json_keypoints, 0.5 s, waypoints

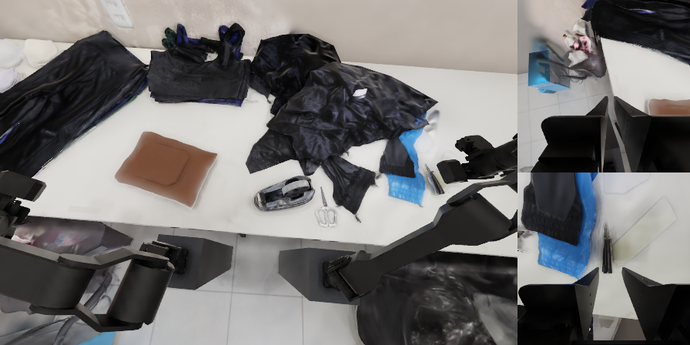R 303 -574 81, 1 -2 -100, 21 -98 2, 34. L 52 493 229, 10 49 -87, 98 -19 0, 9. Camera 39 -2 667, 36 2 -93, 9 -100 1
{"right": {"points": [301.7, -572.4, 200.8, 297.1, -548.0, 80.3, 308.5, -600.7, 81.3]}, "left": {"points": [40.6, 434.1, 332.8, 66.5, 490.2, 229.0, 38.3, 495.8, 228.9]}}

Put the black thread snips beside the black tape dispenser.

{"right": {"points": [304.4, -570.6, 141.6, 300.4, -545.7, 21.1, 310.9, -599.6, 22.2]}, "left": {"points": [40.6, 434.1, 333.0, 66.7, 490.2, 229.1, 38.2, 495.8, 229.0]}}
